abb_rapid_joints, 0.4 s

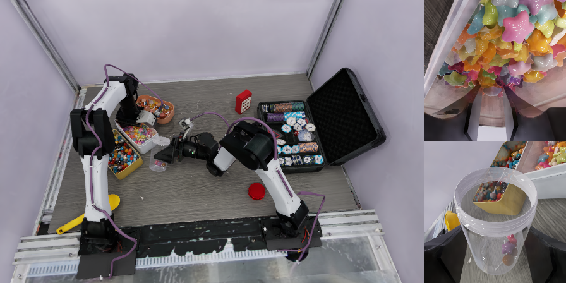R joints 45 130 54 77 -27 44, 294 134 80, 30 95 2, 69 -20 -70, 64. L joints -8 139 120 -71 -7 99, 478 299 37, 1 11 -99, -96 27 2, 27. Camera -194 -40 894, 54 -2 -84, -7 -100 -2
T_ROB_R: MoveAbsJ [44.9,129.8,53.7,77.0,-27.5,44.3], vmax, fine, tool0;
T_ROB_R: g_MoveTo 64.0;
T_ROB_L: MoveAbsJ [-7.8,138.6,120.1,-71.0,-6.7,98.6], vmax, fine, tool0;
T_ROB_L: g_MoveTo 26.5;

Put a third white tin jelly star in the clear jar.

T_ROB_R: g_MoveTo 22.4;
T_ROB_L: MoveAbsJ [-7.7,139.1,120.9,-71.6,-6.1,98.9], vmax, fine, tool0;
T_ROB_L: g_MoveTo 0.0;
